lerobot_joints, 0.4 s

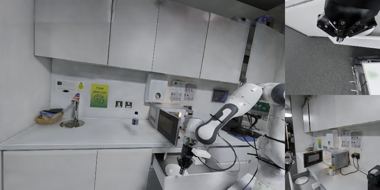R joints 35 2 18 -147 39 156 20, 281 396 -13, -9 32 -94, -8 -95 -31, 0. Camera -122 973 498, 86 -50 -10, -49 -86 12
{"j1.pos": 34.6, "j2.pos": 2.0, "j3.pos": 17.6, "j4.pos": -146.8, "j5.pos": 39.3, "j6.pos": 155.8, "j7.pos": 20.5, "grip.pos": 0}

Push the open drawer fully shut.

{"j1.pos": 31.3, "j2.pos": 14.8, "j3.pos": 22.0, "j4.pos": -143.8, "j5.pos": 50.8, "j6.pos": 166.0, "j7.pos": 7.5, "grip.pos": 0}
